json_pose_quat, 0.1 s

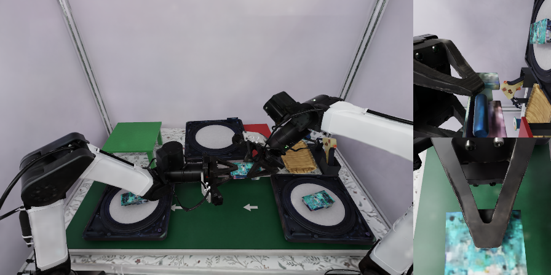R 237 -108 224, -3 63 -77, 100 4 -1, 49. L 235 -62 212, 6 -100 -2, 0 2 -100, 22. Camera -200 -4 667, 80 3 -60, 2 -100 -2
{"right": {"position": [0.237, -0.108, 0.224], "rotation": [0.246, -0.652, -0.680, -0.230], "gripper": 0.049}, "left": {"position": [0.235, -0.062, 0.212], "rotation": [0.020, -0.022, 0.713, -0.701], "gripper": 0.022}}

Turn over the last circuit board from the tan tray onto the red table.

{"right": {"position": [0.236, -0.108, 0.225], "rotation": [0.246, -0.652, -0.680, -0.229], "gripper": 0.042}, "left": {"position": [0.235, -0.062, 0.211], "rotation": [0.017, -0.026, 0.711, -0.702], "gripper": 0.062}}
